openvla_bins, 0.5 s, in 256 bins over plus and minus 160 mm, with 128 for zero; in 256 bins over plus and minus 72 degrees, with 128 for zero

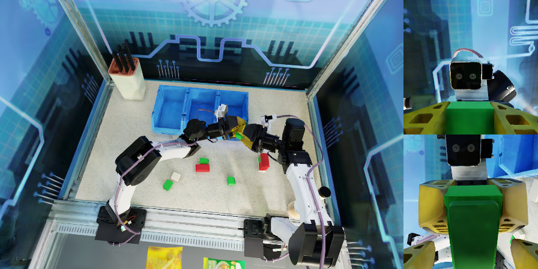R 145 1 801, -88 -27 39, 26 41 87, 67. L 158 -36 816, 96 -19 -18, -25 -43 -87, 31. Camera 980, 1 -46 -89

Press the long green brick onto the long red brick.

128 128 129 128 128 128 16 128 128 127 128 128 128 0
